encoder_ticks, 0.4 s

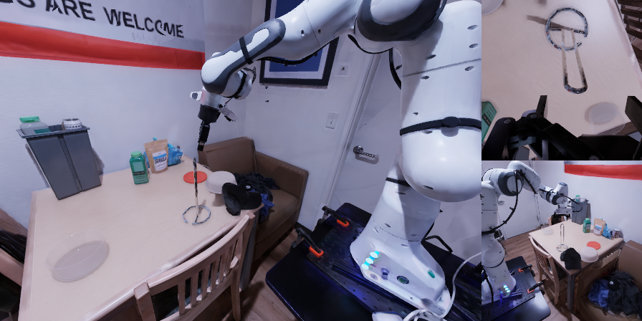R joints 15 18 5 -106 14 134 -51, 625 256 361, 12 23 -97, -87 48 1, 88. Camera 7 574 620, 68 -60 -42, -64 -77 6
2219,2253,2102,837,2202,3574,1464,88

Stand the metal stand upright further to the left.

2228,2330,2110,836,2205,3669,1482,88
